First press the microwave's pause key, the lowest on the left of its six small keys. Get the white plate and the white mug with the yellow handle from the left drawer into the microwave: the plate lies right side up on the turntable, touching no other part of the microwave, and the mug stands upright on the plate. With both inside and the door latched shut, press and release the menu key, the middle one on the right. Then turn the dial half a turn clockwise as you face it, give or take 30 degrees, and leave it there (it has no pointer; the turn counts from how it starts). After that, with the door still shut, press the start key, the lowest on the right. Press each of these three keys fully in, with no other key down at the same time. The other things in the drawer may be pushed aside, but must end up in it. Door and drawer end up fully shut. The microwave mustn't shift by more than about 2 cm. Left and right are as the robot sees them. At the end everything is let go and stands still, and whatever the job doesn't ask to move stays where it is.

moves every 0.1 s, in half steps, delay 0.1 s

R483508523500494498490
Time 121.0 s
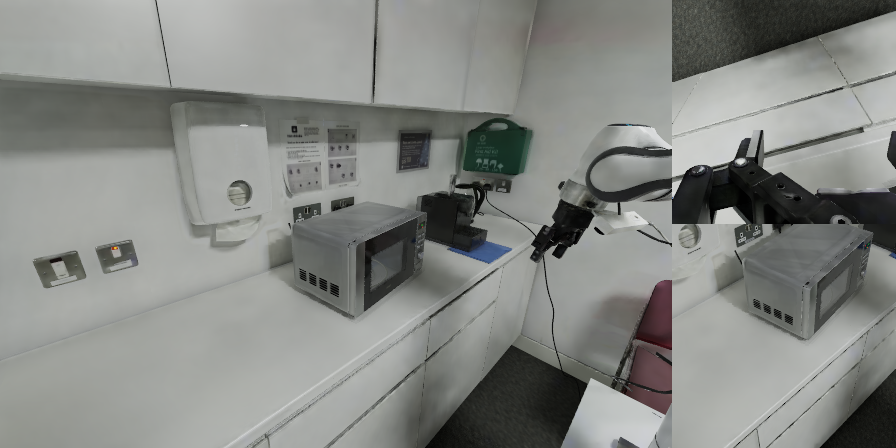C518 R632583412487597521407496463088e668514281

R464514546499488496490
R453518564499484496492
R445520581499482494490
R443520592499480494490
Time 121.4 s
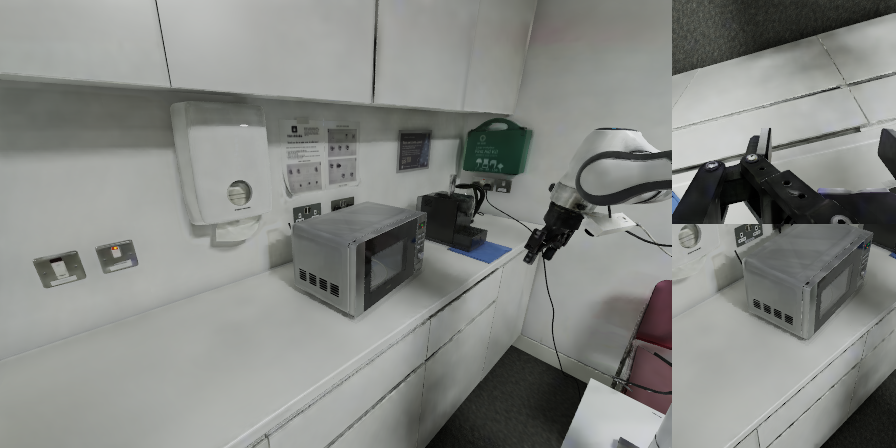C518 R628585415488597521409497459076e667511286

R445518591499480494493
R443518594499480494490
R440516596499480496490
R441514592500480498492
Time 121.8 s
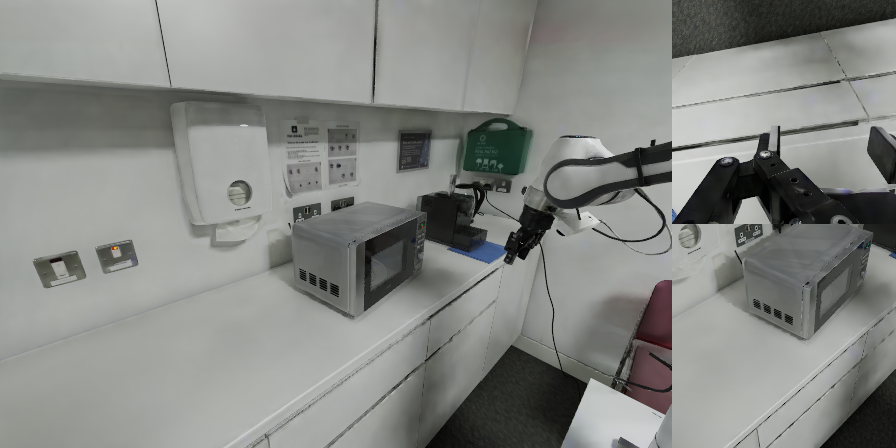C518 R620589425490597520413501451061e663504300

R439514594502480502489
R440516596505480503489
R443514592507482505491
R441516594509480509490
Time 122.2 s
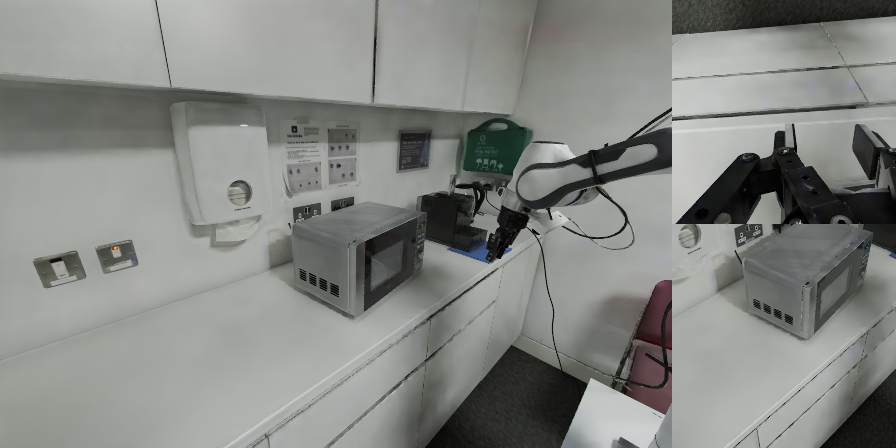C518 R612592436488597520418502443046e657501313

R439516594512480512491
R441514592514480512491
R441516592517480516490
R439516594519480517491
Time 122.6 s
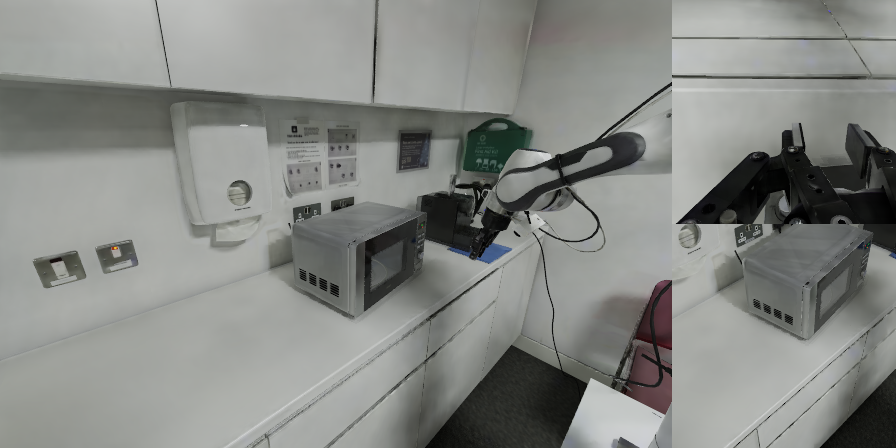C518 R604595447481595524423501436035e651499324

R441514590519482519493
R445514589521482521494
R443514592524482523493
R443514592526482524488
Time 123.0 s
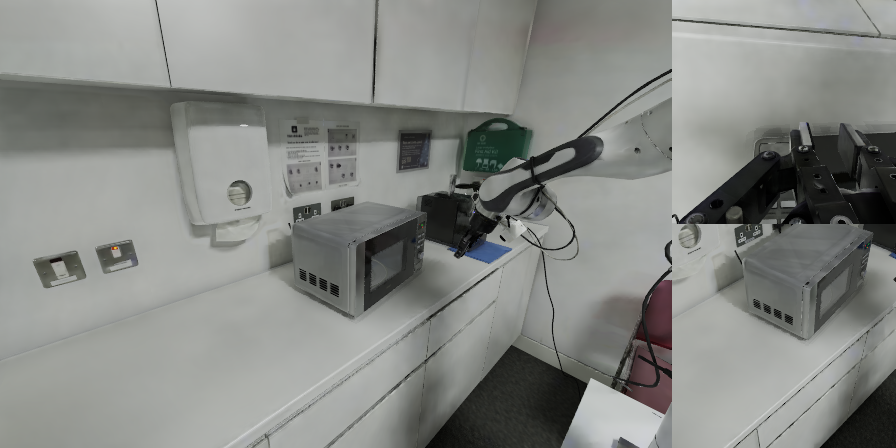C518 R595598458468590529429498429023e644500333

R445514593526482524493
R461508575520486515495
R464506572520488513494
R465502566520488513494
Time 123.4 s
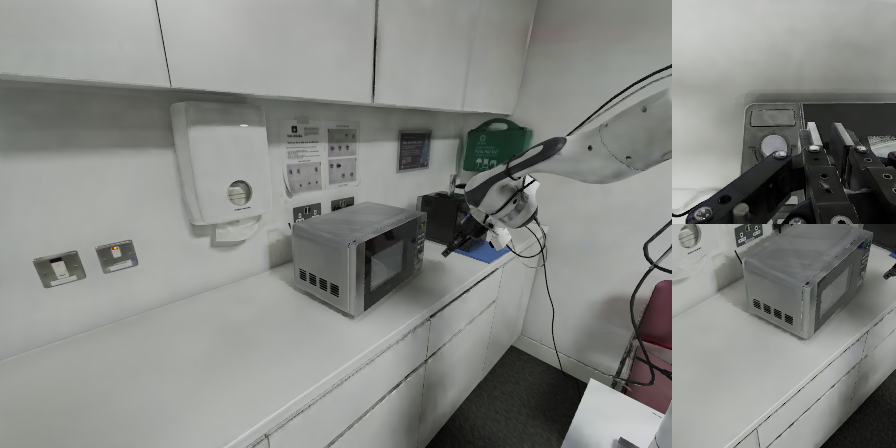C518 R588602467455582534436496424012e636502340

R465500562520490515495
R471500551516492510500
R473500547513492508494
R474498540511492508494
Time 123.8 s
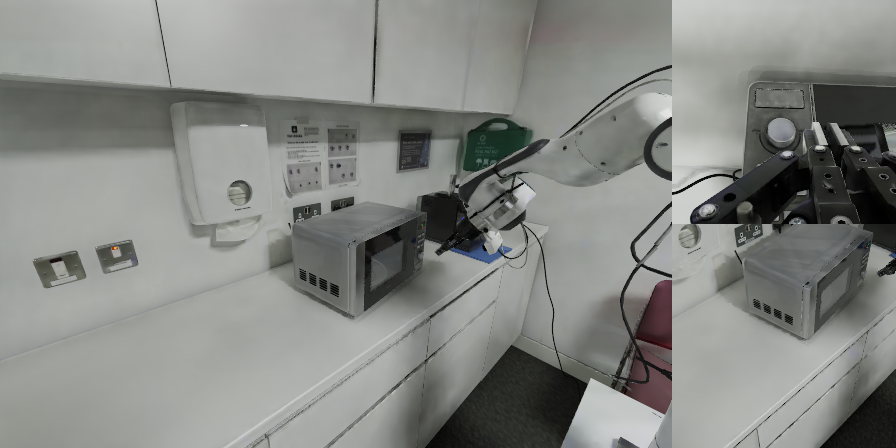C518 R584603473449577538439499421007e631504345

R475496536510492511494
R479494534508492511500
R483494533507492509500
R483494533507492509500
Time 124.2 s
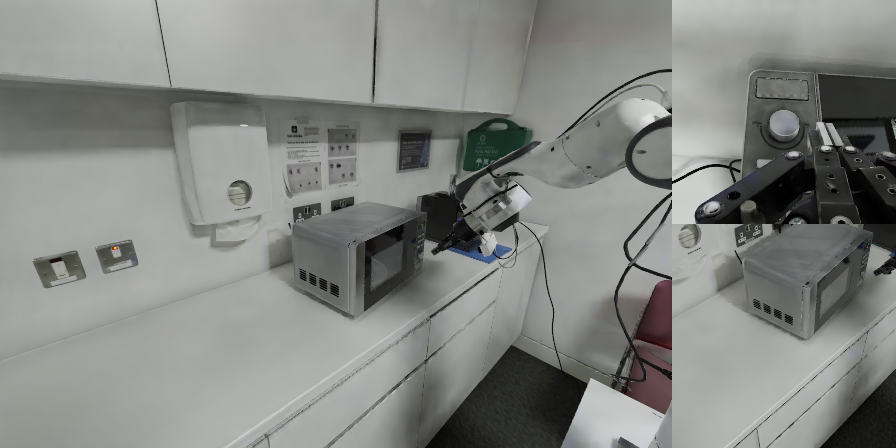C518 R582604476446574540441500420000e628505348

R480494531507492509500
R482494527507494509500
R485492522505496507500
R489492518505496505500
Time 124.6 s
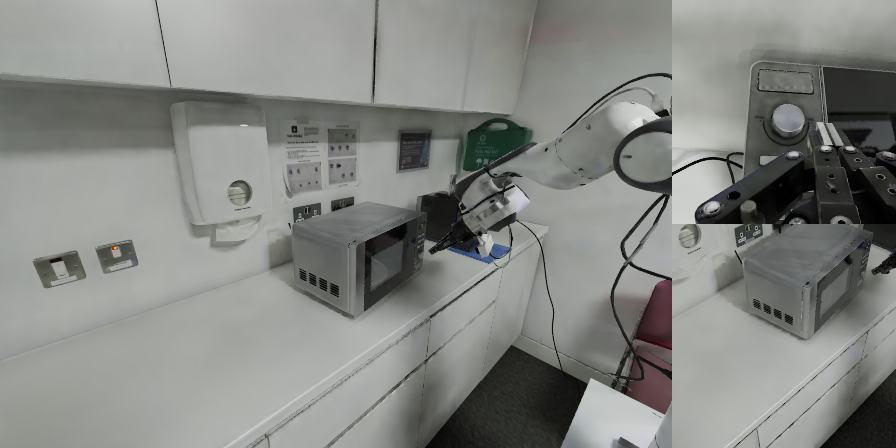C518 R580605479443572540442500418000e627506350

R490490514505496505500
R492488513503496506500
R494488511503498506500
R496490511
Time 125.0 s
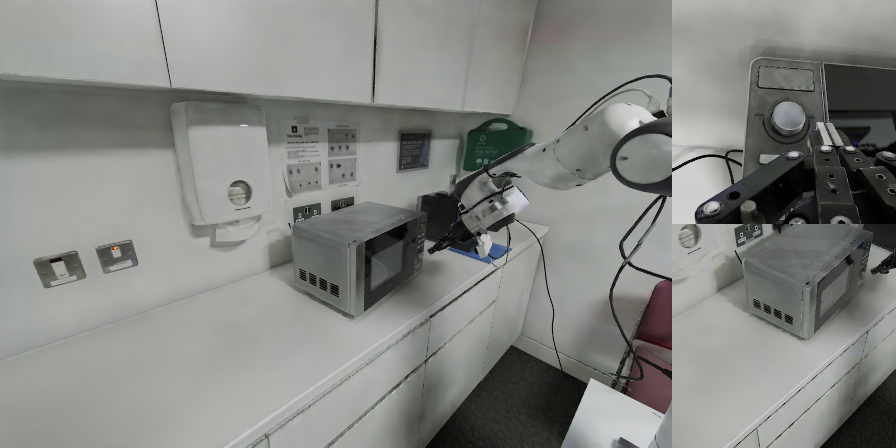C518 R579604480441570540443500418000e626506351

R497494509
R497500505
hold
hold
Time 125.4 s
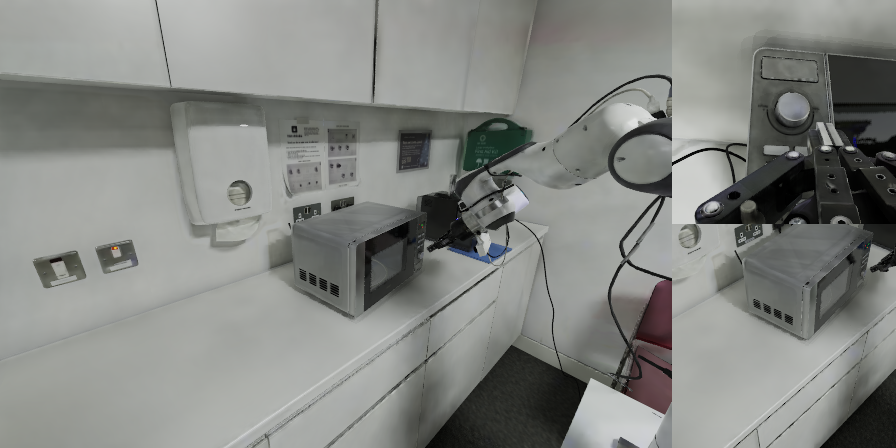C518 R579603481440569541443500418000e626507352

hold
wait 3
R493498505
R483500511
R476500518
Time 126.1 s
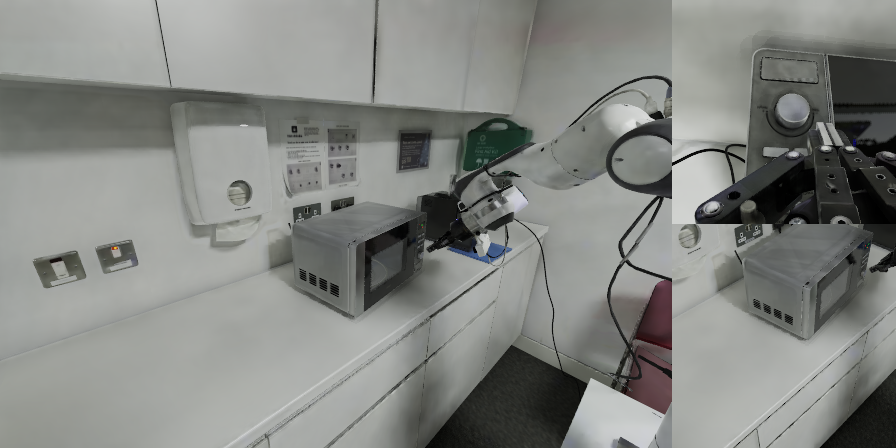C518 R579603481440569541443500418000e626507352

R473504520
R476506518
R486506512
R491504509
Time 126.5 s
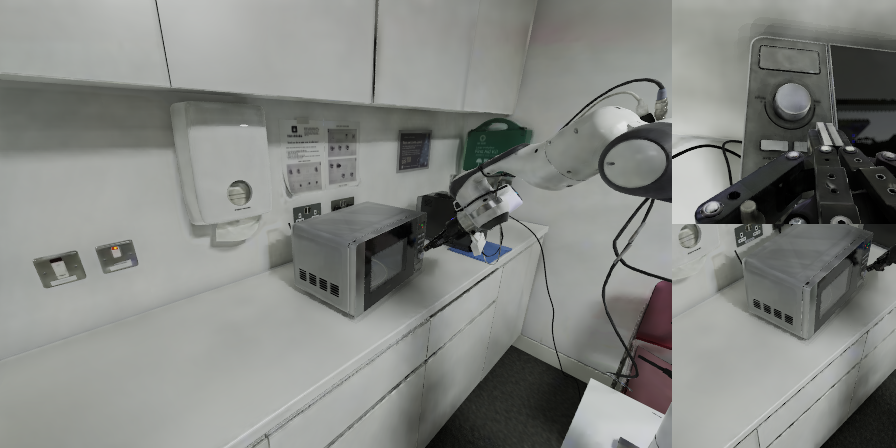C518 R575603483440569541444501417000e624508353

R497502505
hold
R495498505
R491500509
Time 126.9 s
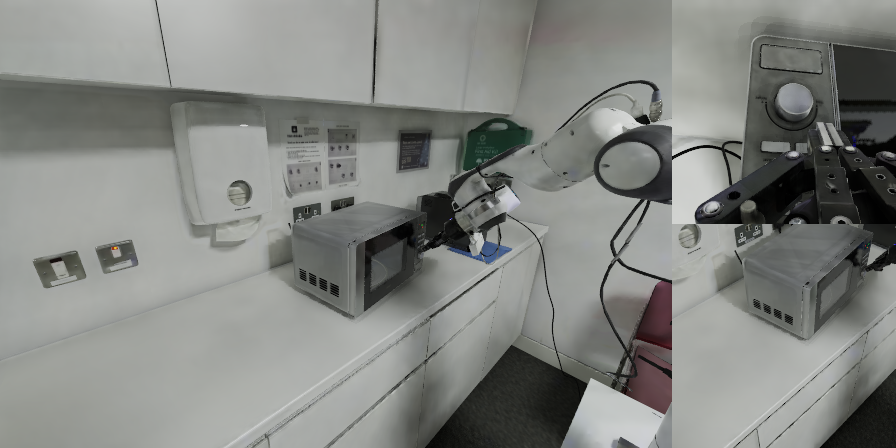C518 R575604484440569541444501417000e623509354

R488500512
R484502513
R484502513
R484502513
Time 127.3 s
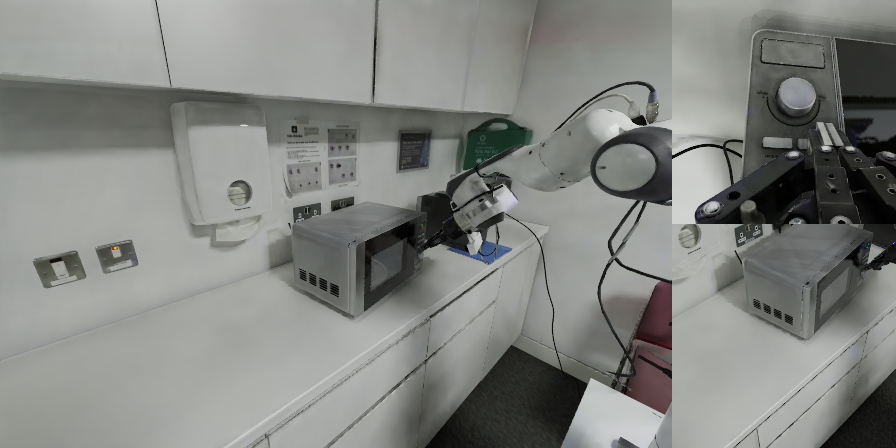C518 R573603485440569541444501417000e622509355

R489502510
R493502507
R495500505
R493500505
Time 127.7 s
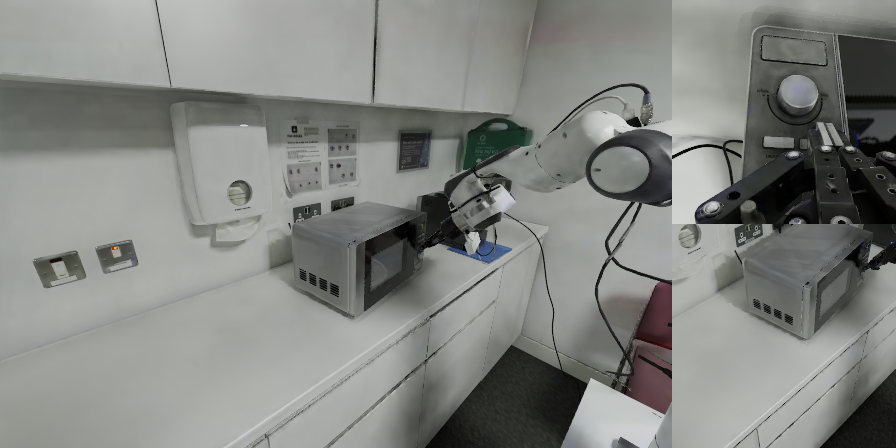C518 R573604486440569541444500417000e622510356

R493500505
R493500505
R493500505
R493498505
R493498505
R493498505
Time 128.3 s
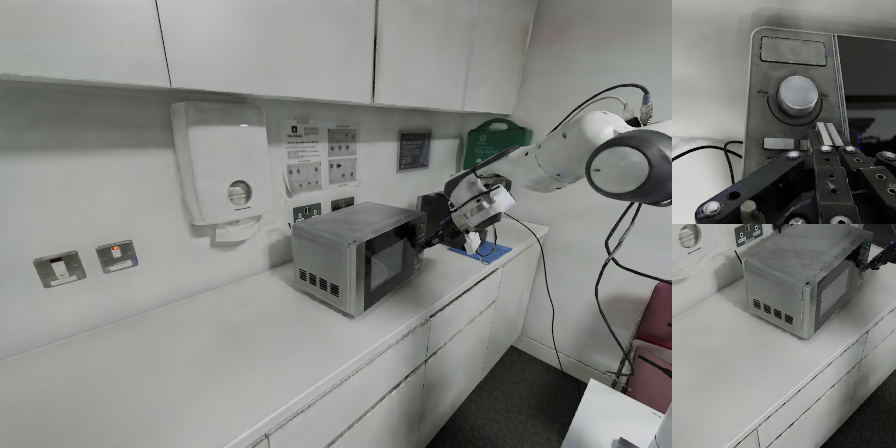C518 R573604486440569541443500418000e622510356

R493498505
R493498505
R493498505
R512506488
R532512473
R543532465
R554548457504498501500
R547570463507496507500
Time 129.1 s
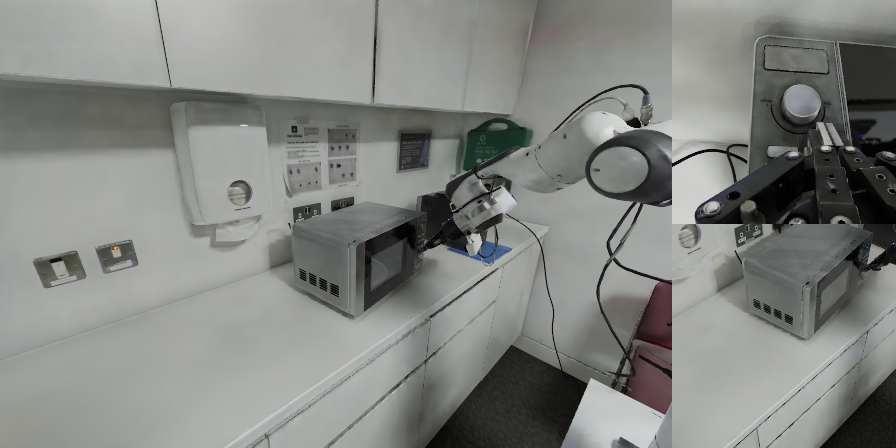C518 R575606486441569541442499418000e622510356

R538586470509496509500
R527586480509496509500
R517582491507498507500
R506574499507498505500
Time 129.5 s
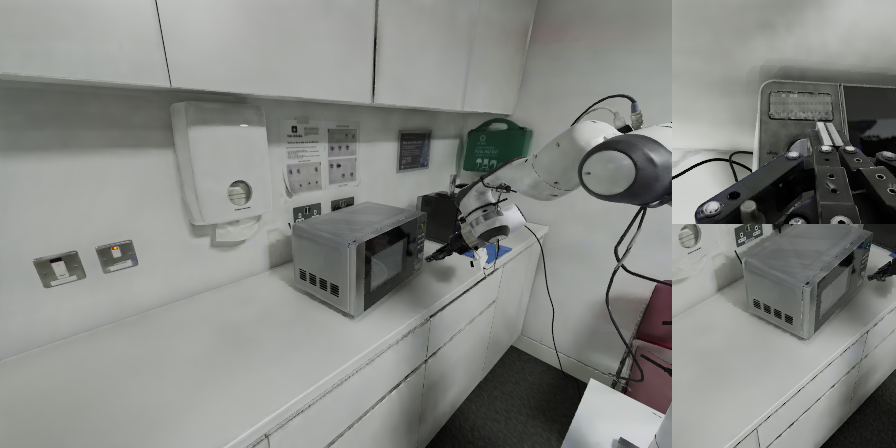C518 R579617484437564543443499418000e622512359

R504550499507498503500
R491528509506498501500
R485512519
R483502519
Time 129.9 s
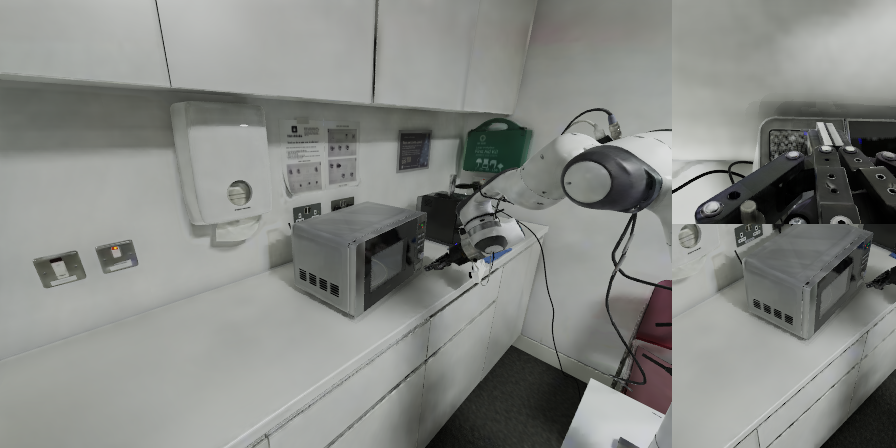C518 R579625485435562544443498418000e619515364

R485502519
R490504516
R494506513
R497506509
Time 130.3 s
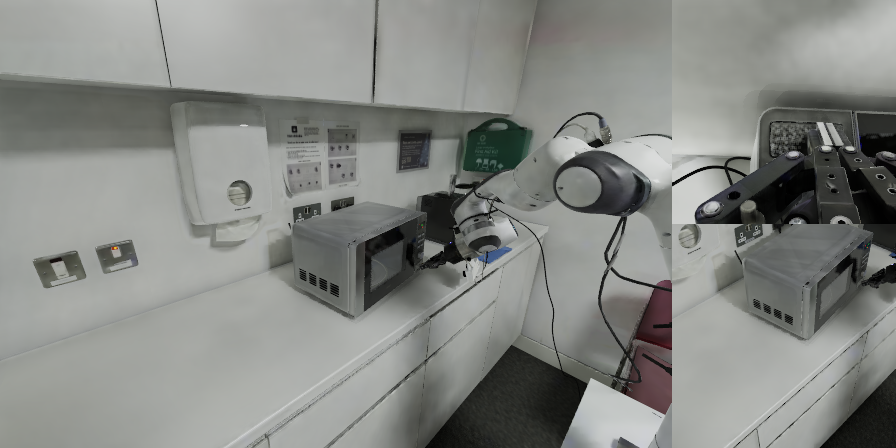C518 R575624488434561544444499417000e618517366

R497504509
R495502509
R490500514
R490498512
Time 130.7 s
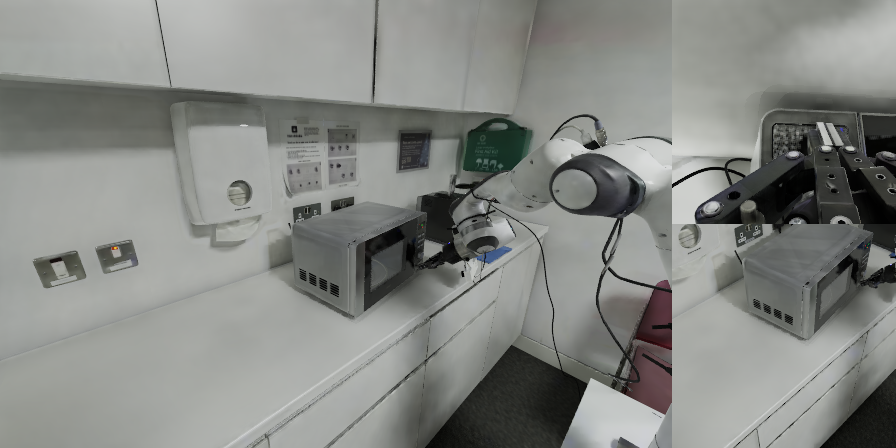C518 R574625489434561544444499417000e617518367

R492498511
R495498507
R497498507
R499498504
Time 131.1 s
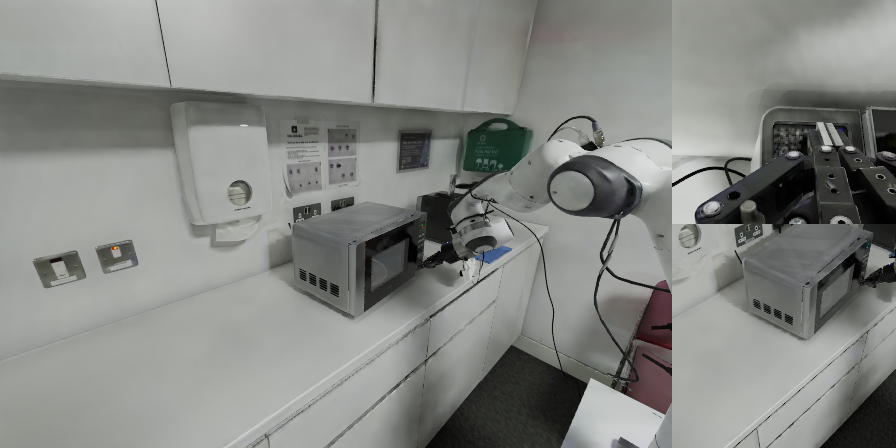C518 R573625489434561544444499417000e616518367

R499498504
R499498504
R499498504
hold
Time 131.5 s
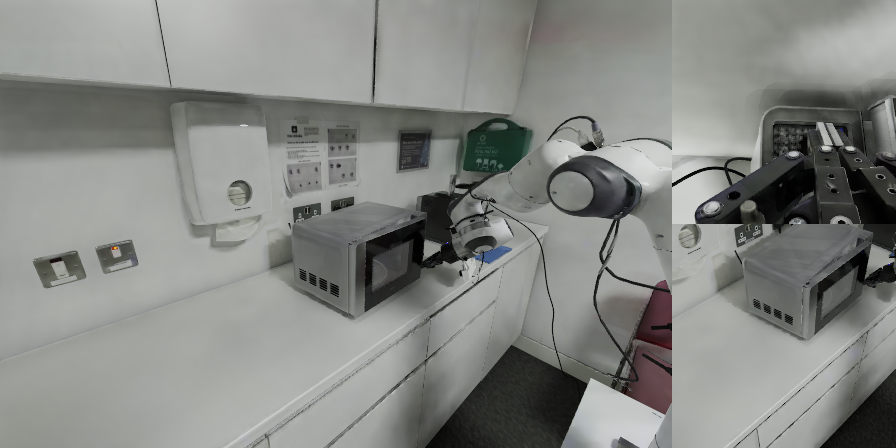C518 R573625490434561544444499417000e616519367

hold
hold
hold
hold
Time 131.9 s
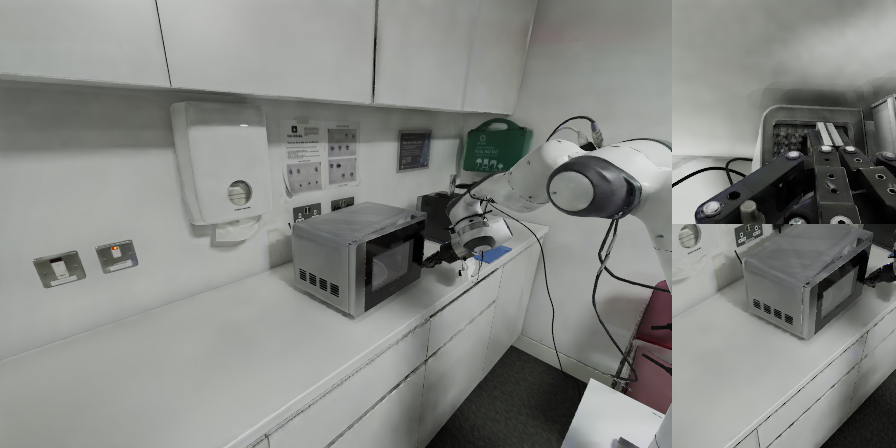C518 R573625490435562545443500418000e616519367

hold
R521492479500498498500
R542486457
R557480437497498496500
R553478407492492489514
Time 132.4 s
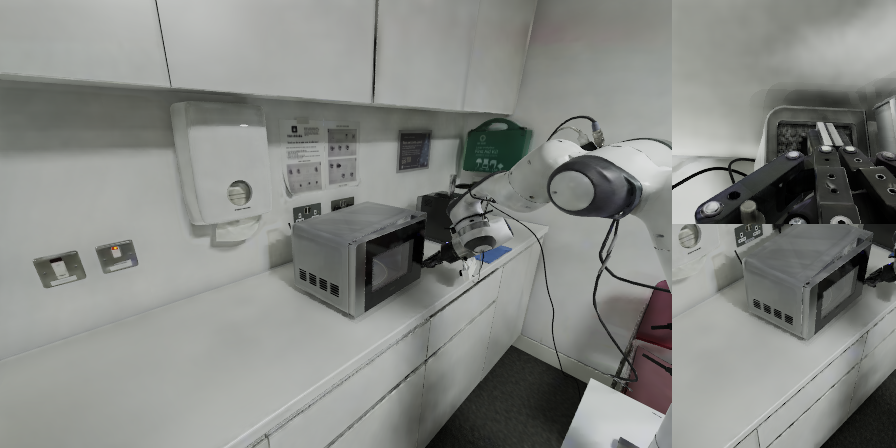C518 R575625490436562545443500418000e617518366

R539478383485488484506
R516484366480484477509
R498494355475482471500
R486502352475482467510
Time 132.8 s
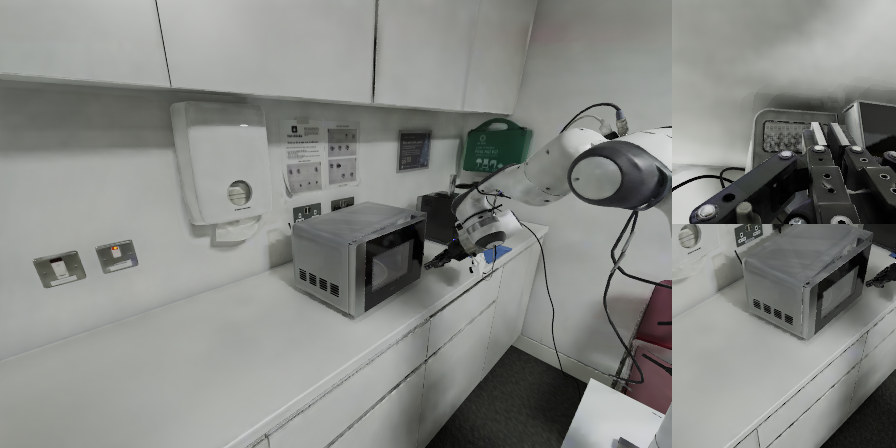C518 R578622481439569539446501416010e621513361

R480508353475482465505
R480512355479484465513
R481514359482484464509
R483516363485484466506
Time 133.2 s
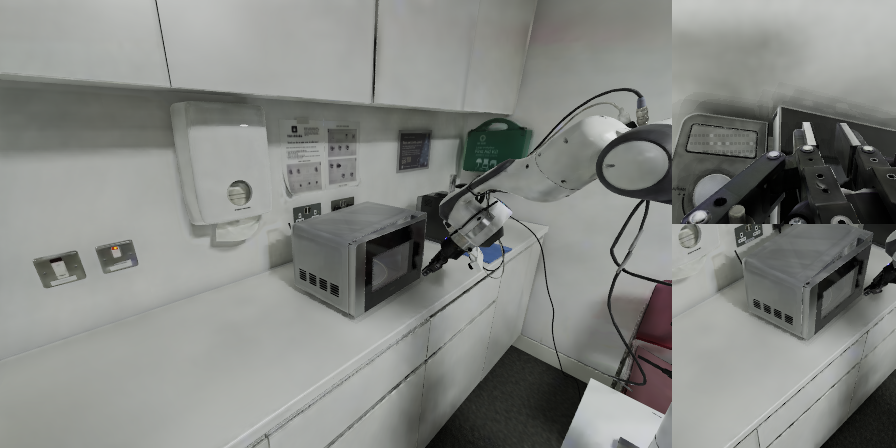C518 R572621467449582527454501411024e622508352

R484518365487484468508
R486518367489484467508
R488520368491484467506
R486520369493486467508
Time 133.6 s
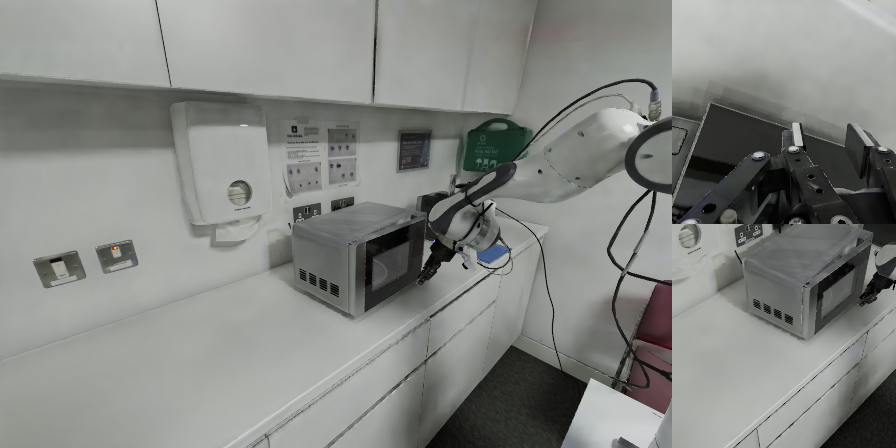C518 R564621453462590521461505408035e623506346

R487522371495486468508
R487524373497486470508
R489526374502486471509
R489526374504486471509
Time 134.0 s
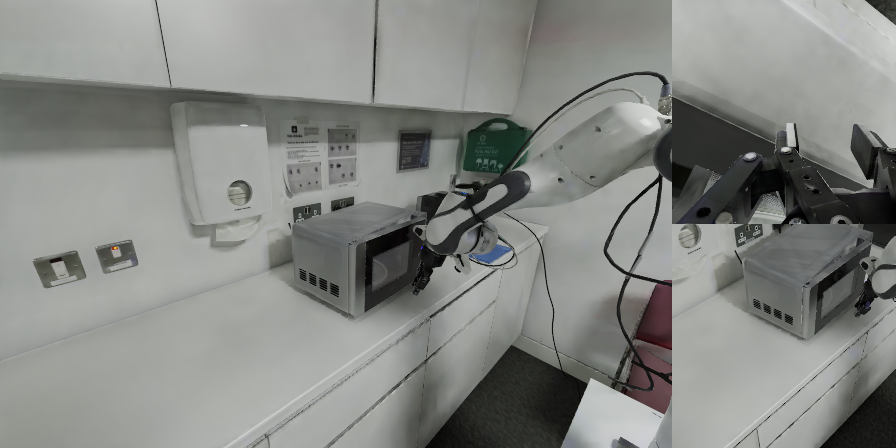C518 R556622440475595519469511406045e624504341

R489528376504486471506
R491528376506484475508
R494530378508484474508
R498532381511486476508
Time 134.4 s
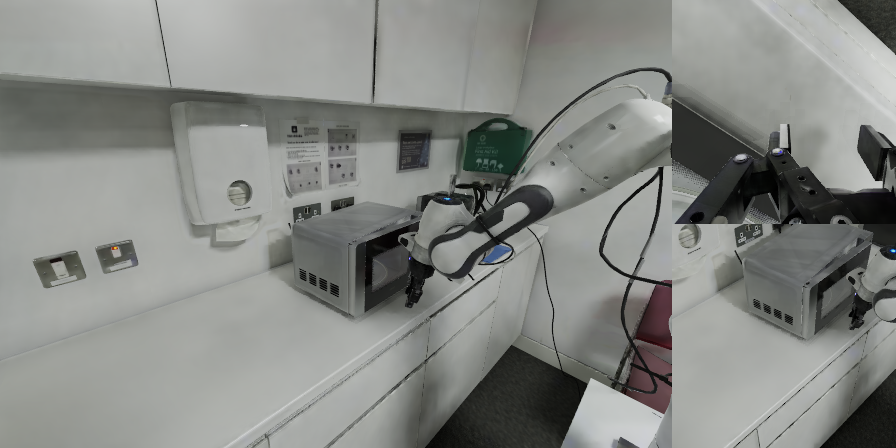C518 R548623427486596524478520405055e625503338

R500532383513486478511
R503534384515486480509
R505534388517486479507
R506534392519486481510
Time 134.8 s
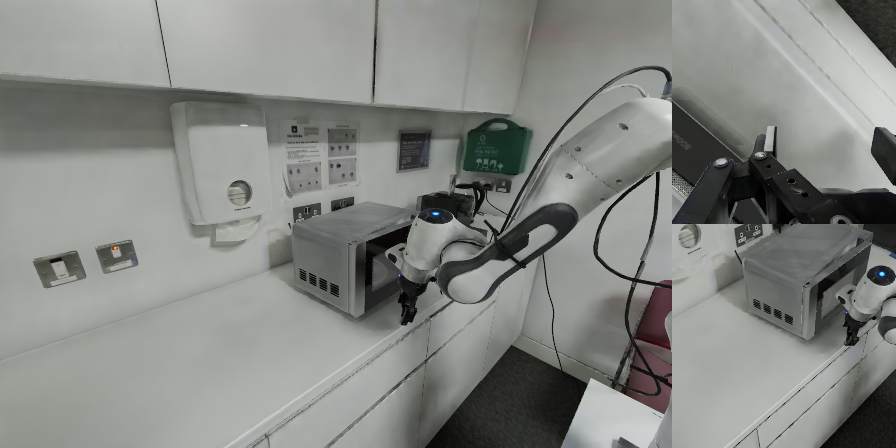C518 R540625414491594532487531406070e624502335

R506536394522484483510
R511536399524484484509
R512538403526484486509
R513540409528484488508
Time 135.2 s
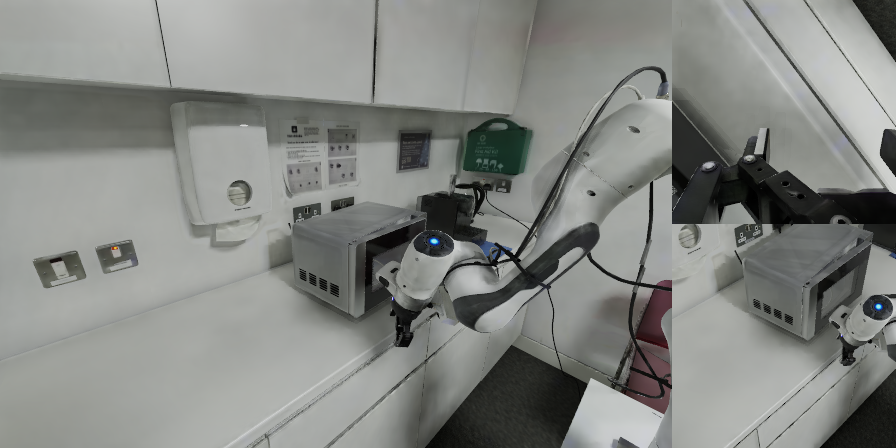C518 R531629398490589544498544410081e622502332

R511542415530484487507
R508546422531484489500
R503548427533482491500
R498550436535480493500
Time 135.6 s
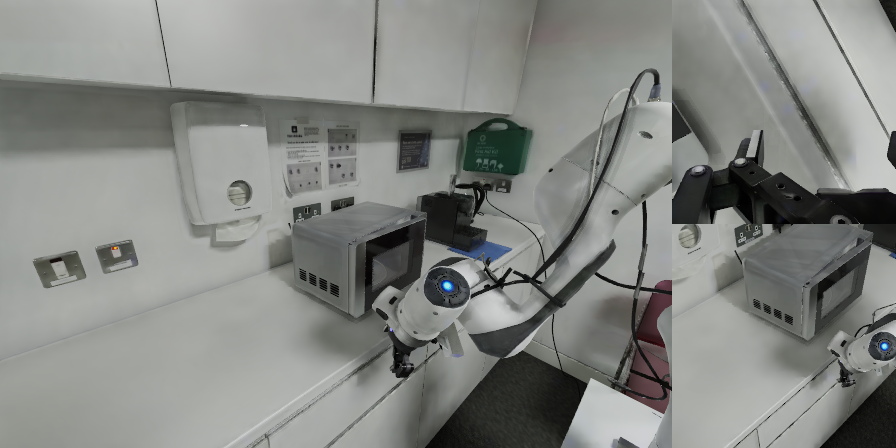C518 R526632386486583554505555416088e619503330

R493550442536478495500
R482550450538474498500
R473550458538472500500
R464550465536470501500
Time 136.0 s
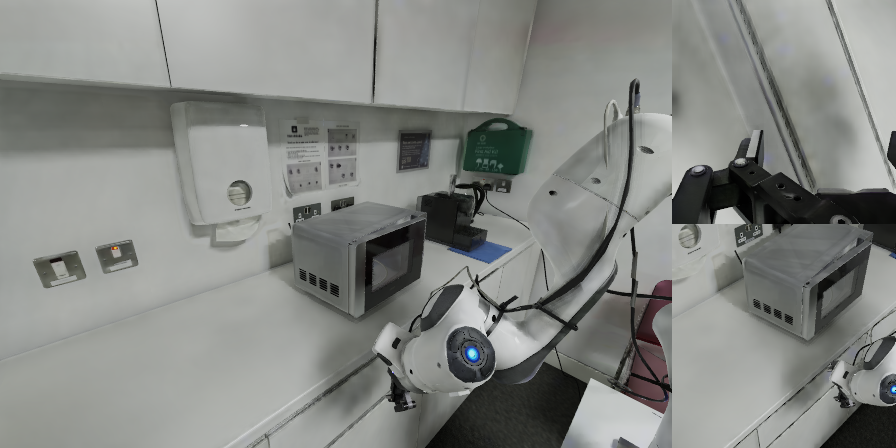C518 R520638374477574563515567427088e613505328

R457552470537468503500
R450552477535466503500
R445552482535464503500
R444550492531466501500
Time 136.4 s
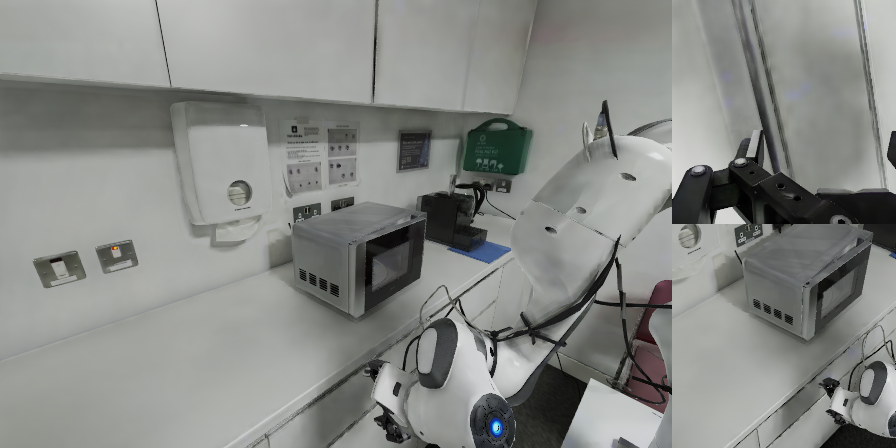C518 R509645365461563567524578442088e602511326

R450546502527470502500
R459540508522474501500
R470532513520478501500
R478526513518482499500
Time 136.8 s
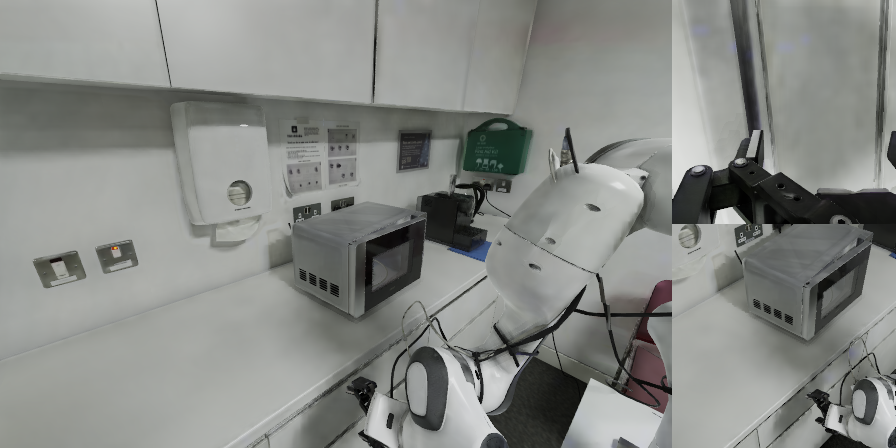C518 R500652363450557565530582452088e593516325

R492516513516488500500
R499512518514492500500
R503508522512496500500
R506508525512496498500
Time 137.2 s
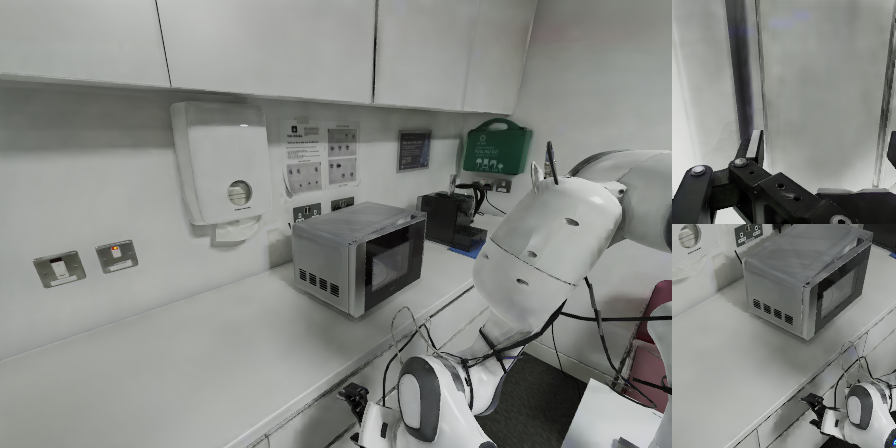C518 R496654363447555565532584455088e590519326

R506508529512498498500
R507510533512498498500
R509512535512498498500
R513510534510498497500
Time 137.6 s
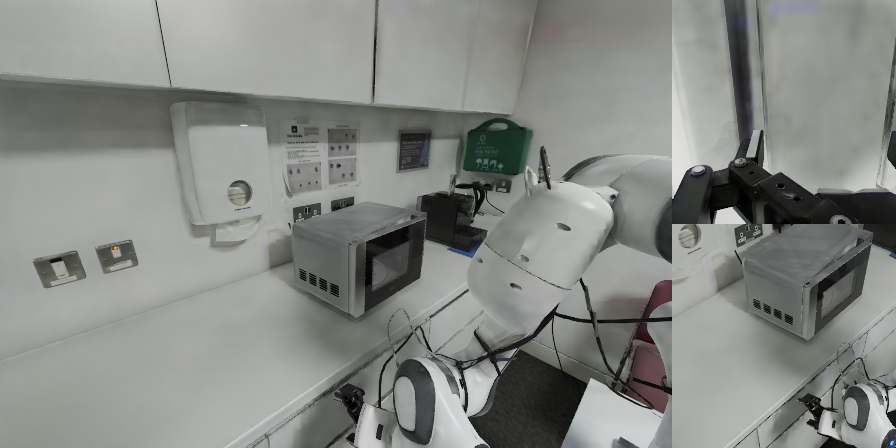C518 R494655364446554565531584456088e588520326

R517506532510498497500
R518504528510498497500
R522502525510498497500
R522500523510498497500
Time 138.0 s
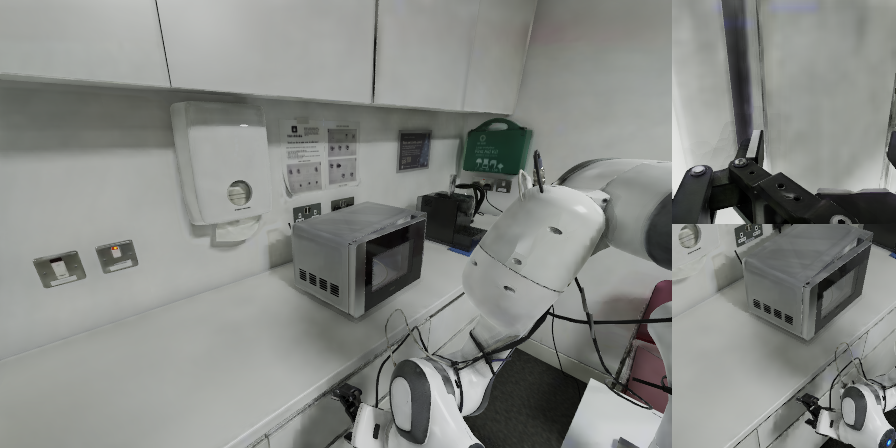C518 R493656365446554565531584456088e587522326

R524500523510498497500
R523500521508500497500
R522500513506500497500
R517498504
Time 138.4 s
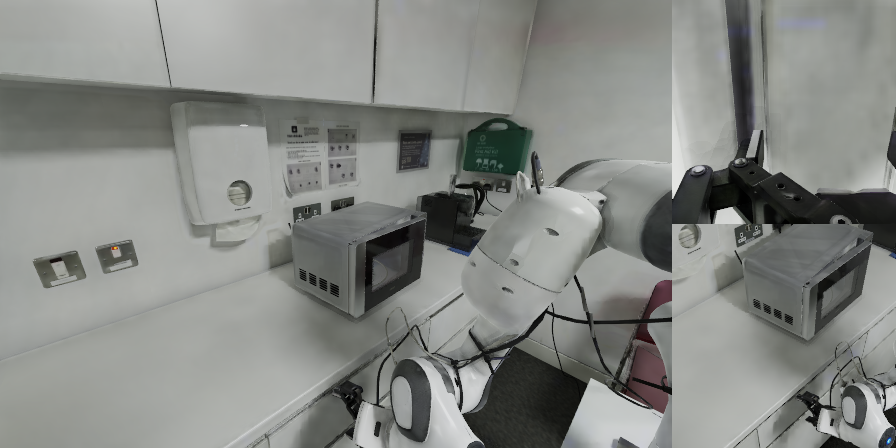C518 R495657368446552566532585459088e587522327

R510494499
R504492497
R499490496
R499490496
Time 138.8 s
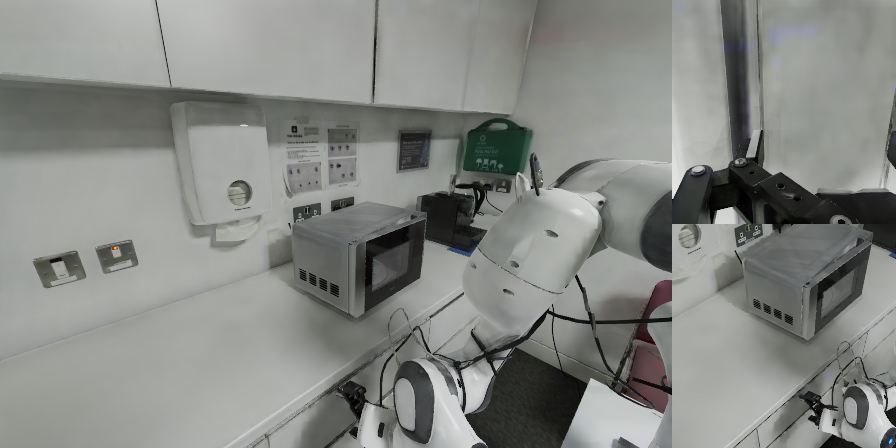C518 R496657368447552567533585460088e587522327

R500492498
R502494500
R502496502
hold
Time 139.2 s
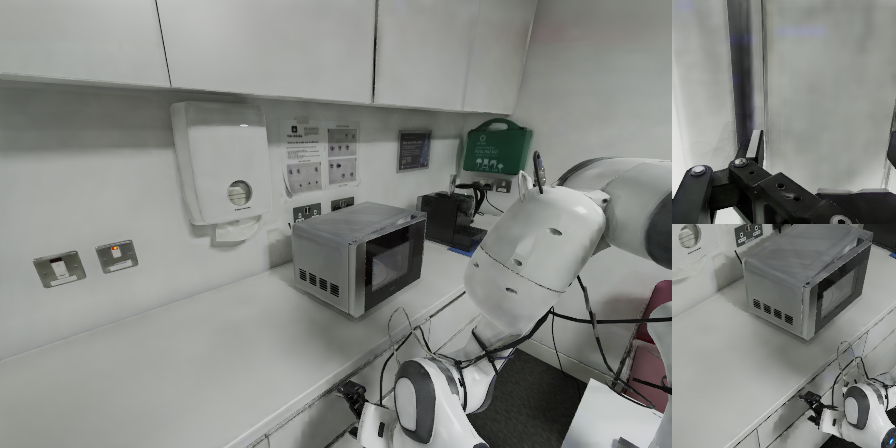C518 R496656368446552566533586460088e587521326

hold
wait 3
R488512512
R478522526
R467532537
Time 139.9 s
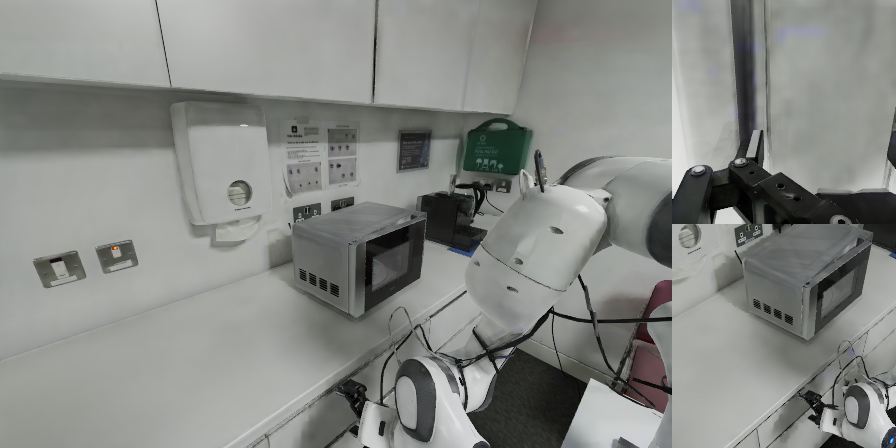C518 R496656368446552567533586460088e587521327

R456542543
R460544532
R467540523
R470528515
